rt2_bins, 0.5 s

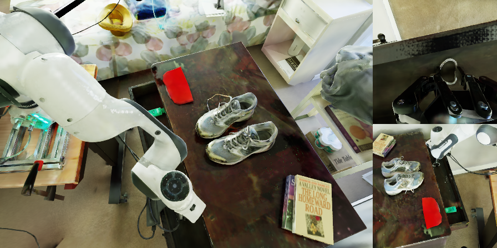R 543 -384 -108, 1 -1 -100, -8 100 -1, 35. Camera 568 -474 731, 2 46 -89, 100 -4 -1

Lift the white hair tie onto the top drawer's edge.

0 130 129 211 128 128 129 255
